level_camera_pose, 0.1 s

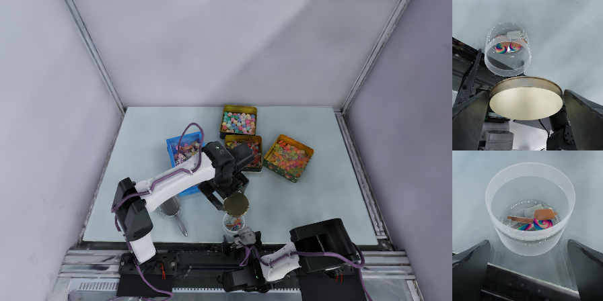R 34 923 258, -28 22 93, 96 0 29, 84. L 15 780 337, 3 99 10, 74 -9 67, 83. Camera 951, 0 83 56, 100 0 0
R509731315472522593596500529084 L504695334503599510574491567083

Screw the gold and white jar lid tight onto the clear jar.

R509729315474519595596498527084 L502699333495600503563501577064
